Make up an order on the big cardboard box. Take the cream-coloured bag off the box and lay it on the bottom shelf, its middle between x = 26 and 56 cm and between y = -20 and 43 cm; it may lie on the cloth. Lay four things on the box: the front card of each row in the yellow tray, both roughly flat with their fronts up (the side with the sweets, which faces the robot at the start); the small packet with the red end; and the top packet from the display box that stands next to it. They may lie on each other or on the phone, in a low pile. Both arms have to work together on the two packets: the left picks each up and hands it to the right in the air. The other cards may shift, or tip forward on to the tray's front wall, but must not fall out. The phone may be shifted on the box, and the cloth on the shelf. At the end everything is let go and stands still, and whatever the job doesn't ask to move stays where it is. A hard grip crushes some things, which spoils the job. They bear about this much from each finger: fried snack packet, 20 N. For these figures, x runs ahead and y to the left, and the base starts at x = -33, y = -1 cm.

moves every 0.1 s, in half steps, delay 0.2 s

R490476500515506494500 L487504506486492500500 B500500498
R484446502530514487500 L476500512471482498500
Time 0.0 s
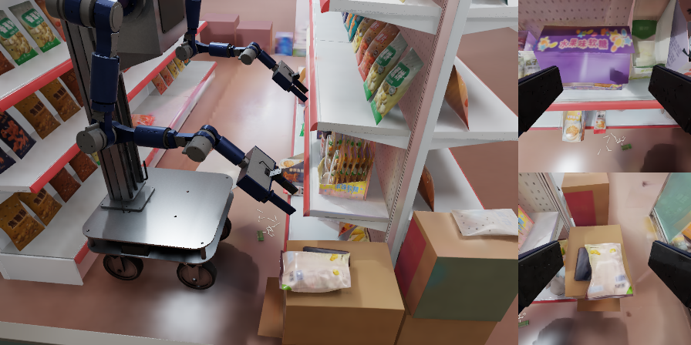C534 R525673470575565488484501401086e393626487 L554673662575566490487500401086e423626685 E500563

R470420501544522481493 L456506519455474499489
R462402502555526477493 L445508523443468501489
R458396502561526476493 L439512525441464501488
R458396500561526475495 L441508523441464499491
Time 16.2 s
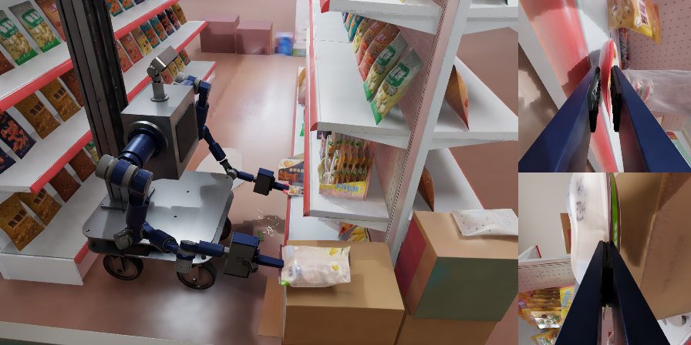C534 R518735469597522493478598501000e390744515 L540813674596522480518403482009e421741704 E500548

R498494498 L490450503
L494474503
L498496500
L500502500
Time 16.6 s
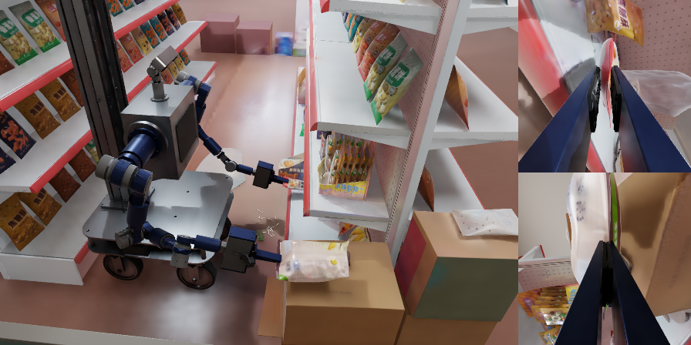C534 R517731469597522493478598501000e390744515 L539802674596521480518403482009e412740707 E500548

hold
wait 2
R475500506500490500500
R450498514502480500500
R414500519500464500500
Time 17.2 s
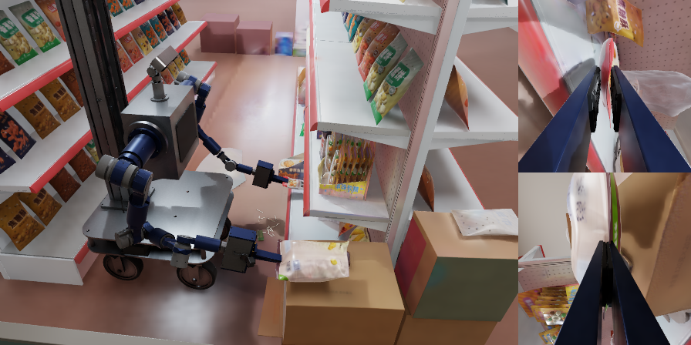C534 R516730470598521496479598501000e386744511 L539803675596522480518403482009e412740707 E500548

R387500527500454500500
R380504538500448500500
R384504548500442500500
R411508570500438502500
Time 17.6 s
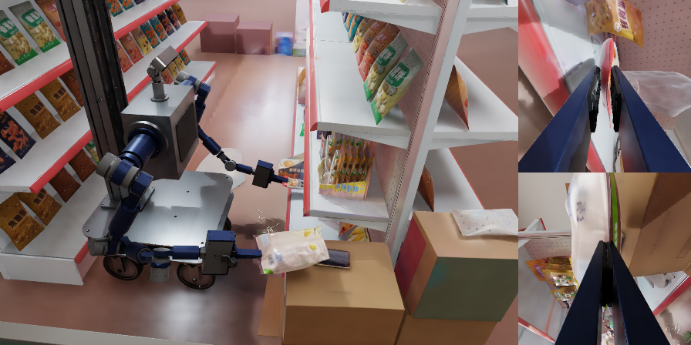C534 R495730476594520526481598495000e371743493 L539803675596522480518403482009e412740707 E500548

R438510588500438502500
R471518612500436500500
R495524626500436500500
R519534623498448500500
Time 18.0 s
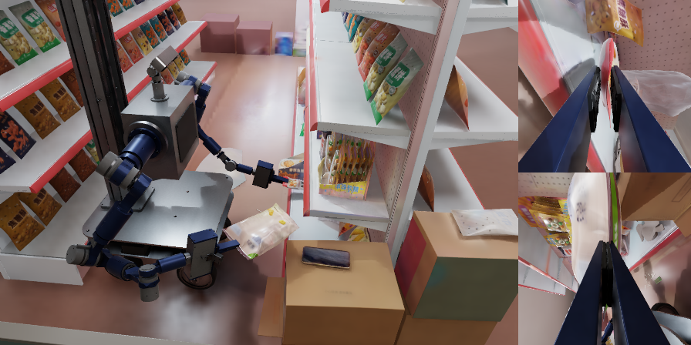C534 R480733494573521565484598487000e366739477 L539803674595522480518403482009e412740707 E500548

R536542614496458503500
R558554600495476505500
R574564585492490503500
R587574576492500503500
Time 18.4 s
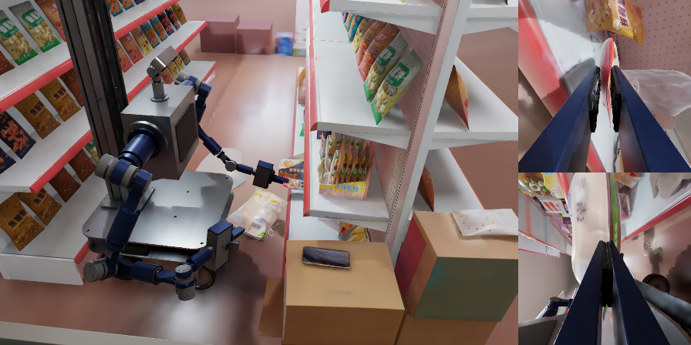C534 R487742518549525584486597479000e382741471 L539803674595522480518403482009e412740707 E500548

R592576571491506505500
R594576570491510505500
R594576570491510505500
R594578570491508505500
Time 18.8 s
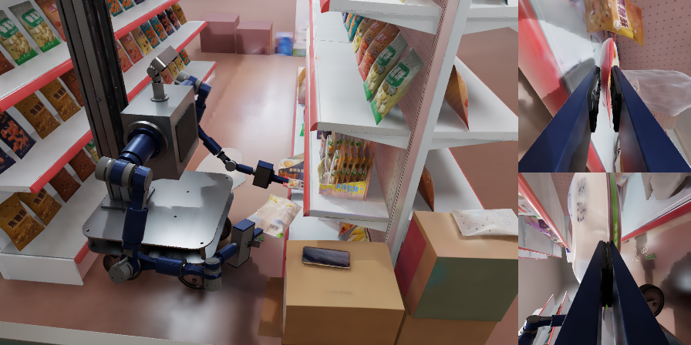C534 R506759533551532580482595473000e397744479 L539803674595522480518403482009e412740707 E500548

R596578570491508505500
R588574569493508505500
R581570566495508505500
R561558551496506503500
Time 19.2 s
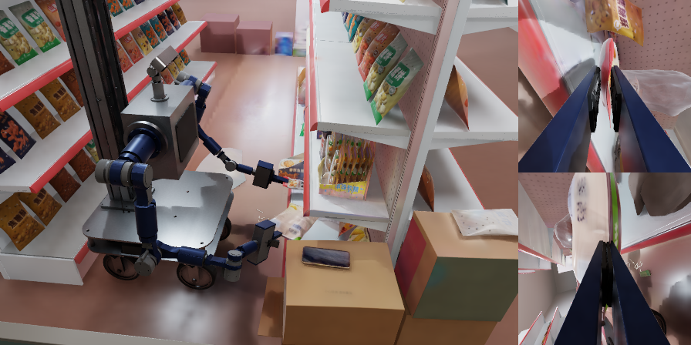C534 R525776547554540574476592468000e411743491 L539803674595522480518403482009e412740707 E500548

R543546540
R531542532498502502500
R529538530
R527540528
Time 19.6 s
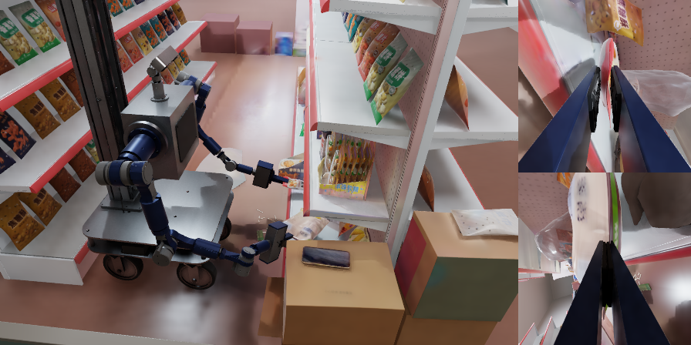C534 R535788556555543572473590467000e422740500 L539803674595522480518403482009e412740707 E500548

R523542529
R520538525
R518532524
R510516513
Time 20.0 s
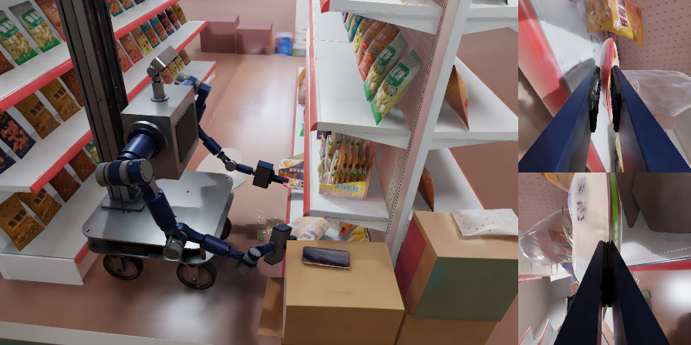C534 R539797561555543572474590466000e429737504 L539803674595522480518403482009e412740707 E500548

R503502506
hold
hold
hold
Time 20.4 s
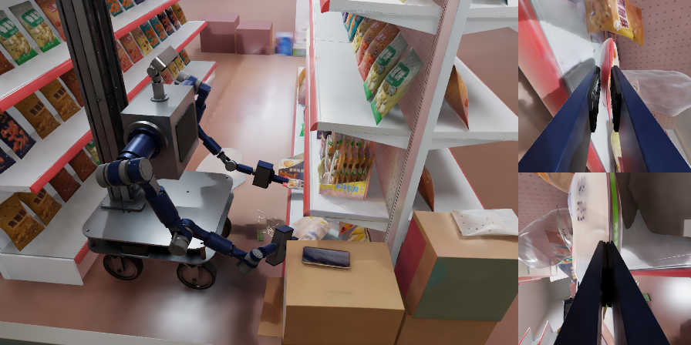C534 R541799563555543572473590466000e433735506 L539803674595522480518403482009e411740707 E500548

hold
R500506498498500500540 L488482486498506498500
R499510496498500500540 L477462469496512499500
R500508498500500500528 L460438452495522497500
R500504500500500500506 L447418435493528497500
R485496480 L438408427491532497500
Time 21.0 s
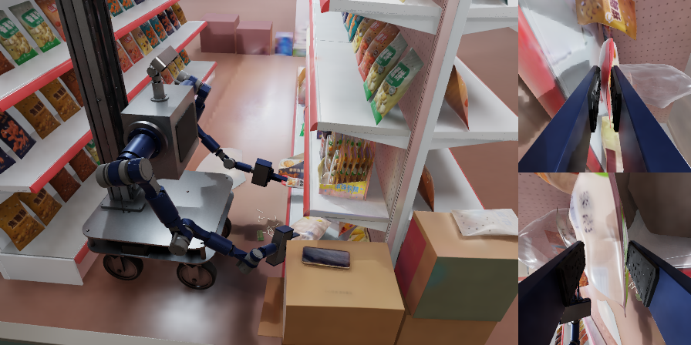C534 R541800563555543571473590466044e432735505 L535794668594519471515402483009e408736712 E500548

R470492460 L435404423490532498500
R459474456501502496500 L439406418491532495500
R451460459505504495500 L441408416491532495500
R445426468510510488500 L450416409491530497500
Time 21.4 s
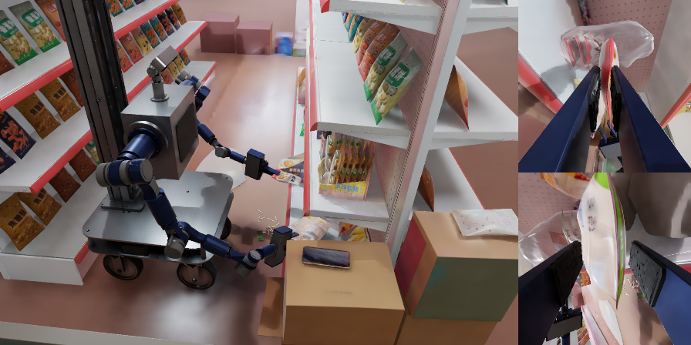C534 R537795557557541571475591468046e424739504 L523773652585513449508401488009e404728724 E500548

R439396475516514483500 L459422403491530497500
R434384480518516483500 L470432393493526497500
R436382477518516483500 L479440388493524497500e518532469
R436382477517516481500 L490448378491522497500
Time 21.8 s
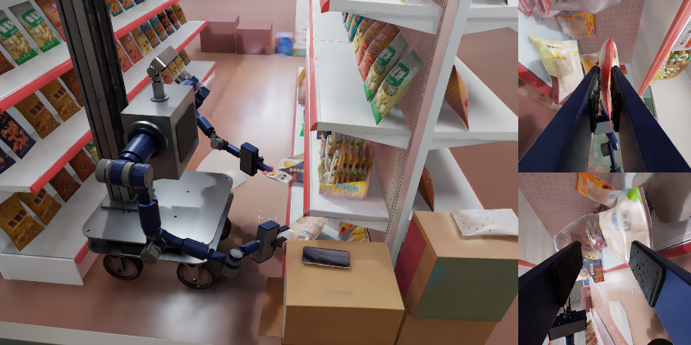C534 R525774552567527569482596479046e403744505 L513757631572509431504400492009e406726728 E500548

R436382479517516481500 L499456371493520497500
R442392480518514485500 L506460366494518499500
R449402482516514485500 L511464361494518499500
R463430485510510488500 L513468371495516497500
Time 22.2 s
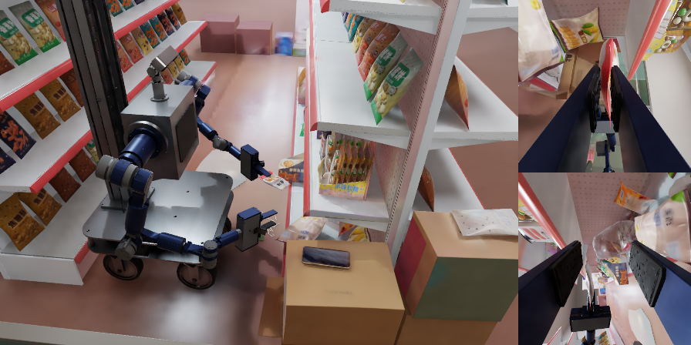C534 R513749547576509564494600493046e384744510 L512748604561505421503400496009e412736715 E500548

R474456492507506493500 L511470383495514497500
R487482496 L507478414496510499500
R496496499 L505482443496508499500
L504492473
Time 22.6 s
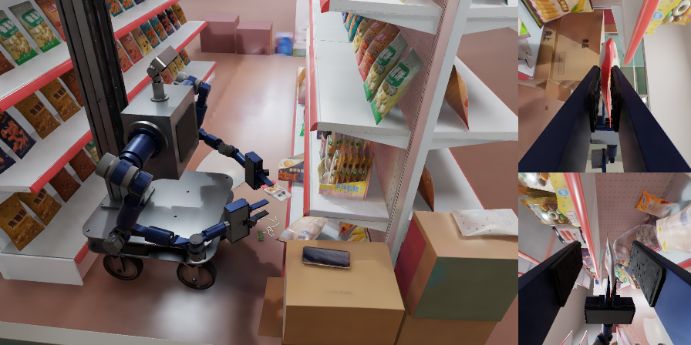C534 R507738545580500560500600499046e375742514 L513742580552501414502400500009e420744698 E500548

L503496493
Le493502493
Le493502493
hold
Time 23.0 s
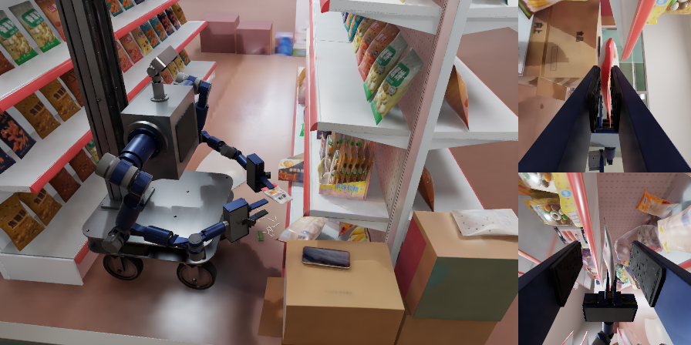C534 R507738545580500560500600499046e375741514 L514741576550500413500400500009e423745695 E500548

hold
hold
hold
R520502513
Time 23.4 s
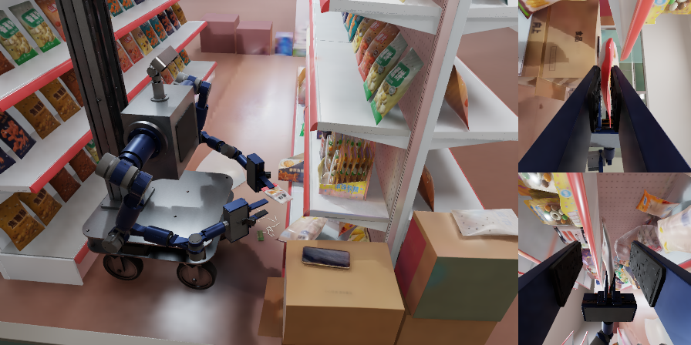C534 R507738545580500560500600499046e376741514 L514741576550500413501400500009e423745694 E500548

R541502528
R550500537500502502500
R555500538
R550500537
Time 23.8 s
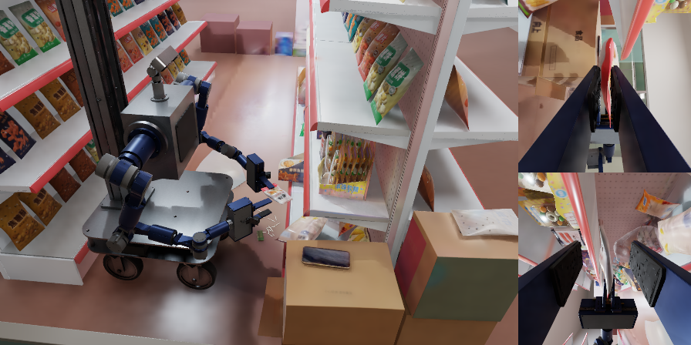C534 R513739549581502559499600499046e380742517 L514741576550500413501400500009e423745694 E500548

R546498533
R539498528
R536498525
R523500515502500498462
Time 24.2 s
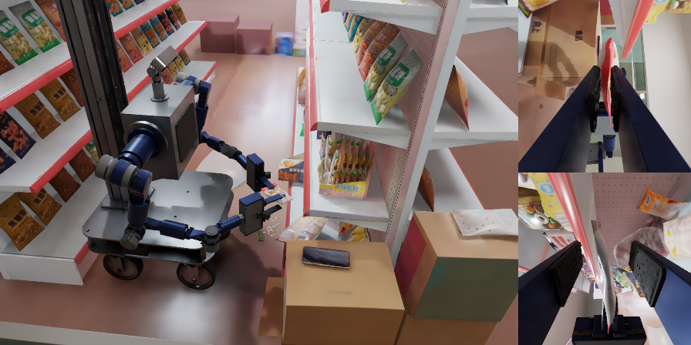C534 R523739556581502558498600499046e388741521 L514741576550500413501400500009e423745694 E500548

R509500507500500498462
R502500502500500500483
R500498502500500502494
R500500500500500500495
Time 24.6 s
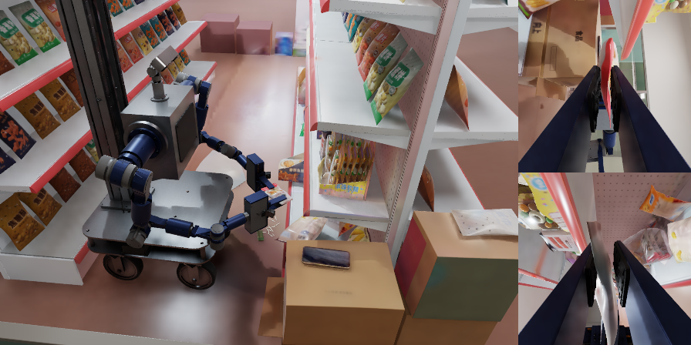C534 R526739558581501559499600499013e392741522 L514741576550500413500400500009e423745694 E500548

R500500500502500500495
hold
hold
hold
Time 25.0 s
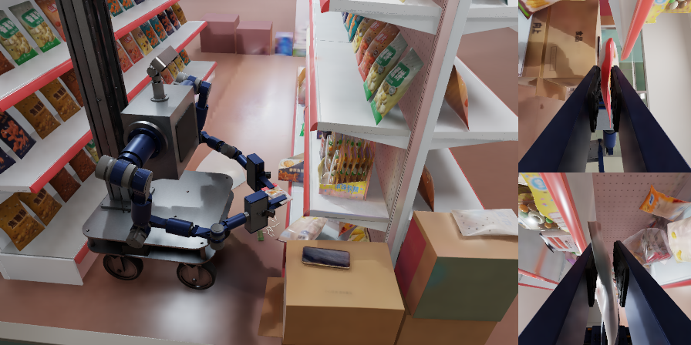C534 R526739558581501558499600499013e392741522 L514741576550500413500400500009e423745694 E500548

L498502502500500500532
L496502503500500500532
R487498480498502500490 L486502525502500500513e483496523
R471496460 L473502547
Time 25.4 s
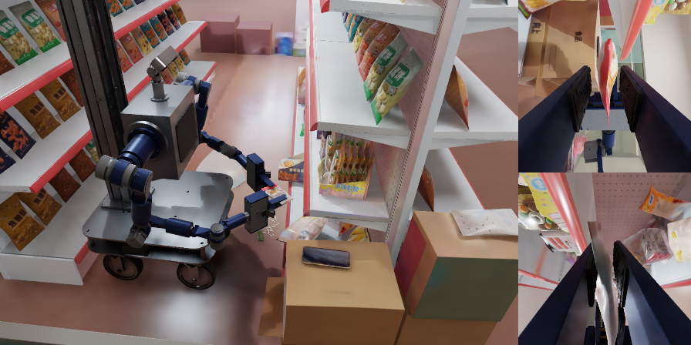C534 R526739558581501558499600499013e390741522 L514741577550500413500400501040e421744696 E500548

R451490433498506502504 L463508577502496502500
R436488413497508505500 L457512600502492502500
R426488400497508505490 L478528619505480505500
R425488392497510505490 L502540629507468509500
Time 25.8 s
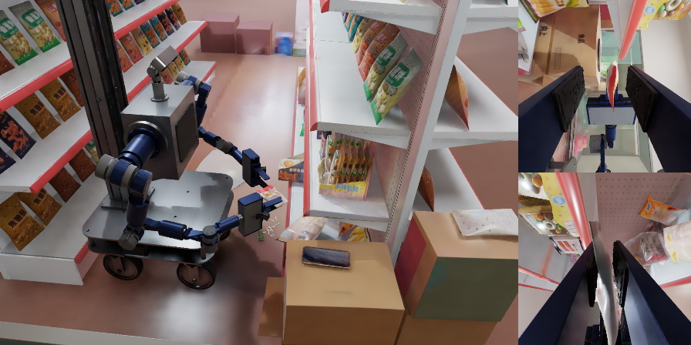C534 R517736545583503555498600499013e383742518 L507741592553501415501400500040e412740705 E500548

R442490390495512507500 L513544634508462513500
R460490387495512509500 L517546635508460513500
R490490384495516509500 L521548634510460513500
R512492381495518509504 L521548634510460513500
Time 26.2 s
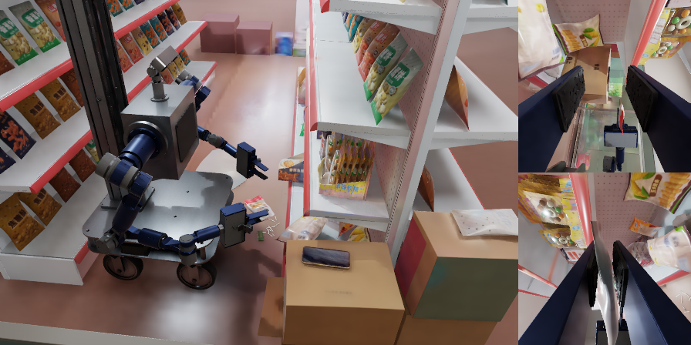C534 R505733521588508547492600498012e373742508 L510749620573510432509401496040e392733708 E500548

R536494379496520511500 L519548633508462511500
R554492376494522513490 L518550631507464509500
R559490375494524513490 L518556629507468507500
R559492373494524511500 L516558627505470505500
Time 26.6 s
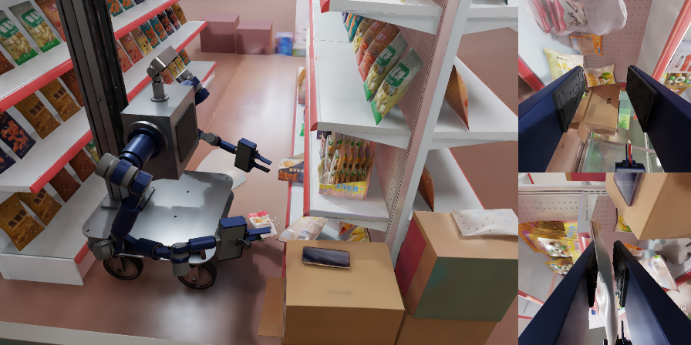C534 R511732495593517534483598497013e379745497 L514759648587520456519402493040e379729701 E500548

R564492381494522511500 L513564623503476504500
R567492386496520513500 L513568619503480504500
R580494402496518513504 L512572618504484501500
R590500417496518511500 L512576616502486498500
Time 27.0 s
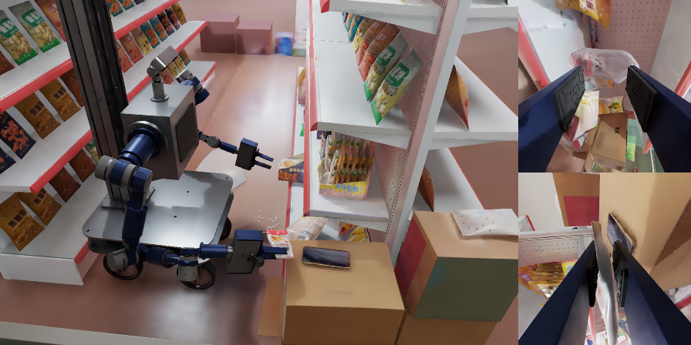C534 R524731470595528517472596498012e397745487 L517773674593524474524403495040e380727706 E500548

R604504437496514511490 L512578614502490498500
R612506454498512512490 L512578614502492498500
R625508470498512512500 L510572604502492498500e563504541
R635510481498510512500 L510564592502492498500e560512519
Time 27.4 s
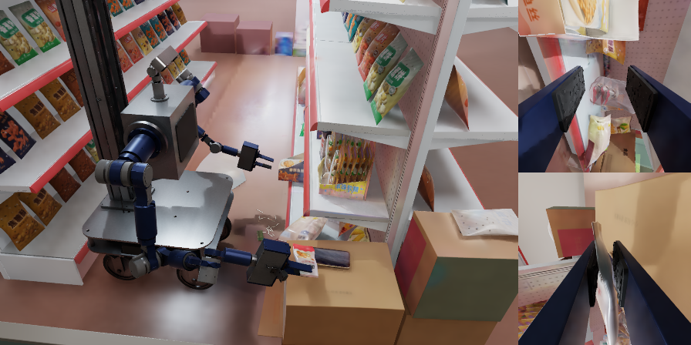C534 R545733455593537506463593499012e419740480 L519790699596524483523403497040e390725720 E500548

R636510489500508512500 L508546564502494498500
R636508487500508512504 L507528545
R622512489500506510500 L505512521
R606512491499506508490 L503502506
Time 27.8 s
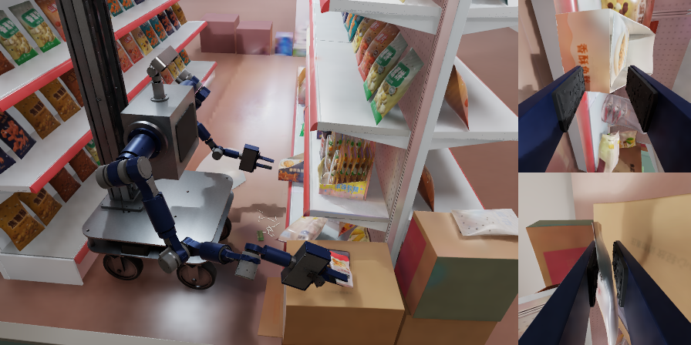C534 R573737451588547499453588501012e442728479 L520801714597523487523403498040e400726725 E500548

R574518494501504504490
R550522496500502502500
R532532497
R524528498
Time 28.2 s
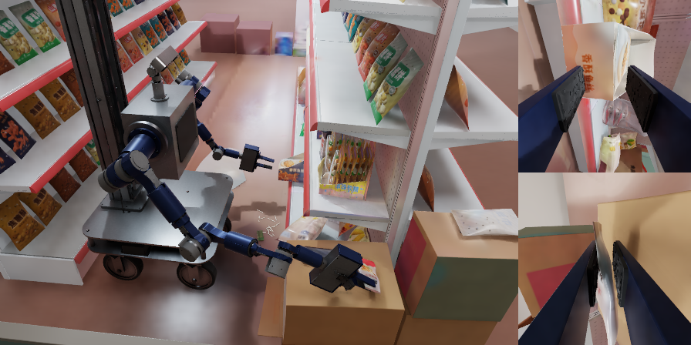C534 R590743450586551496449586503012e456714479 L520801716597523488523403498040e401726726 E500548

R512516498500500500504
R504504499
hold
R500500500500500500490
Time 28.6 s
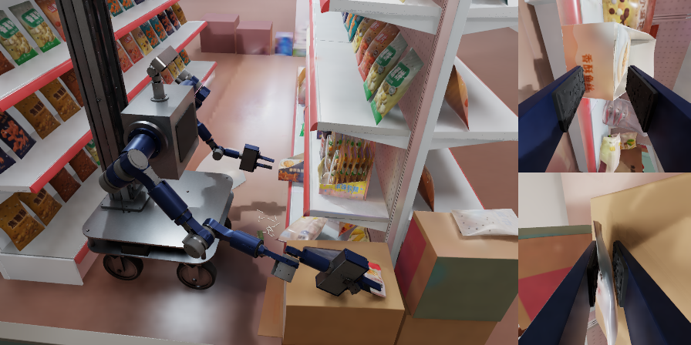C534 R593746450586551496450586504013e459711479 L520801716597523488523403498040e401726726 E500548

hold
R500496498498500500517
R498494498498500500517
R504492497500500514531
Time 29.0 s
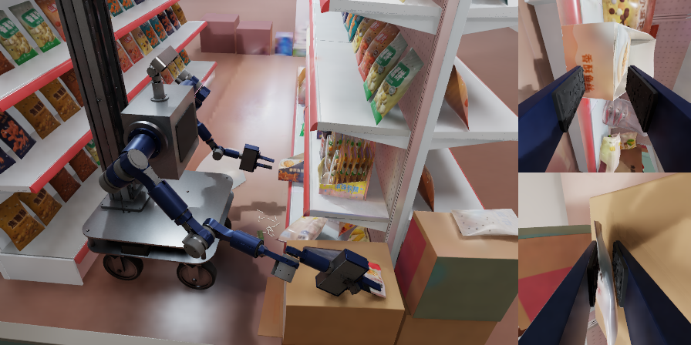C534 R593746450586551496449586503021e460708478 L520801716597523488523403498040e401726726 E500548

R512494498501500530524
R478486501499500520508
R440484505499498504500
R422476520488482490500
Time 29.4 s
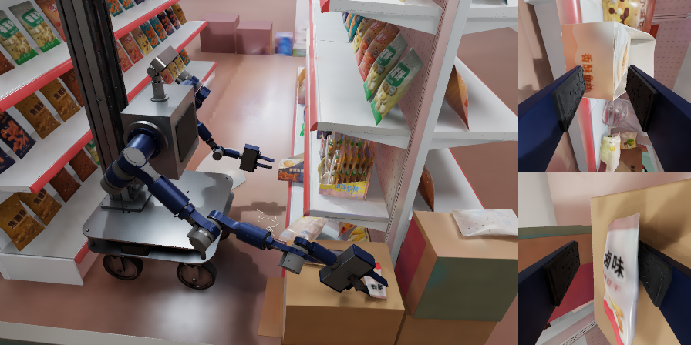C534 R593741450580560496440580503052e461705477 L520801716597523488523403498040e401726726 E500548

R422450530480470477500
R417432539475460469500
R412422546471452466500
R412416546468452462500
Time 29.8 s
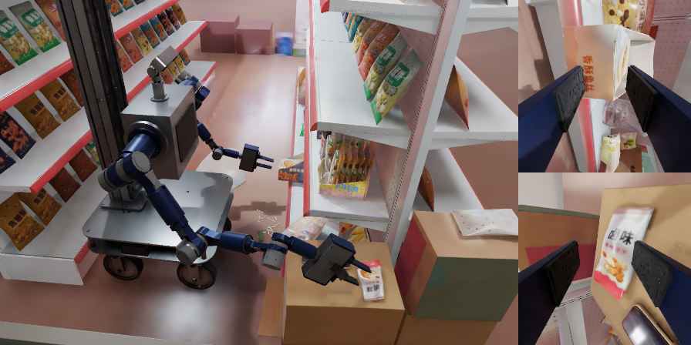C534 R577731457587549506454586480052e448721475 L520801716597523488523403498040e401726726 E500548

R414416547468452462500
R425420556468454464500
R435422564469458466500
R449426580466460465500
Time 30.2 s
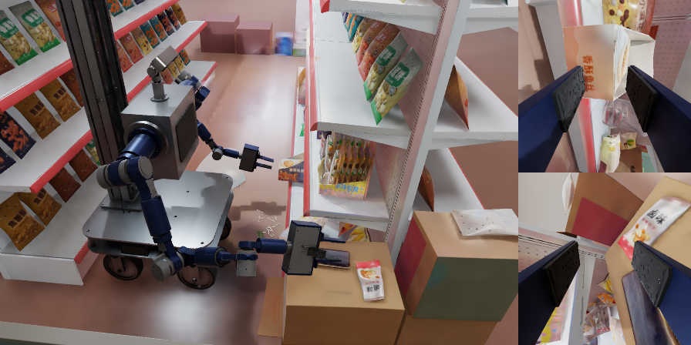C534 R560712467592527530492585448052e433730466 L520801716597523488523403498040e401726726 E500548

R463426593466462463500
R482428608466468465500
R494432620466472465500
R501432625464472463495
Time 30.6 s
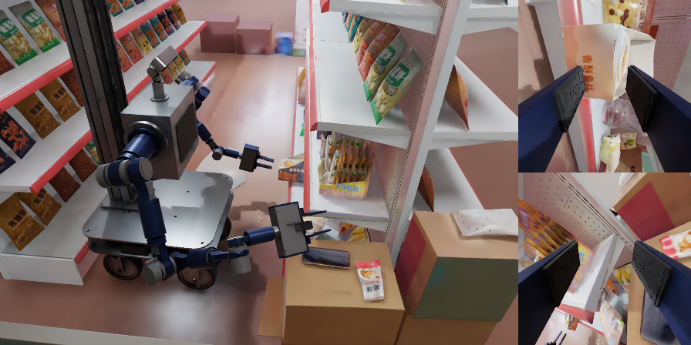C534 R552698486586515549528566430052e431729463 L520801716597523488523403498040e401726726 E500548

R504434629466472463495
R504432629466472463500
R504432629466472465500
R504438619469474466500
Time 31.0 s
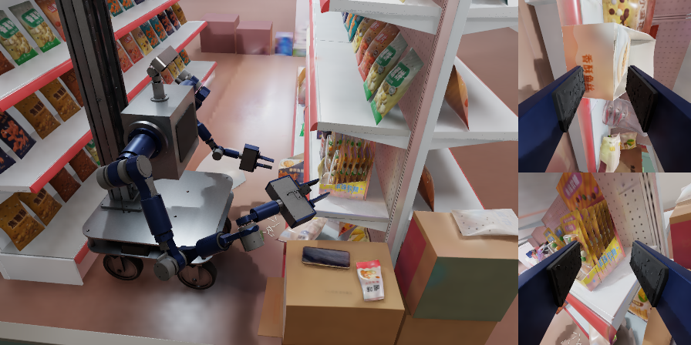C534 R552684514577507564558533426048e439725467 L520801716597523488523403498040e401726726 E500548

R505444609471478470500
R502460579481484479495
R500470553485488484495
R502486524493494493500
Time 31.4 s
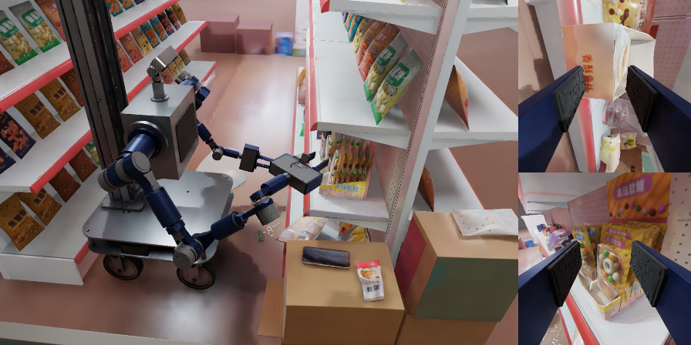C534 R553672536567506574574505433045e449719472 L520801716597523488523403498040e401726726 E500548

R501494508
hold
hold
hold
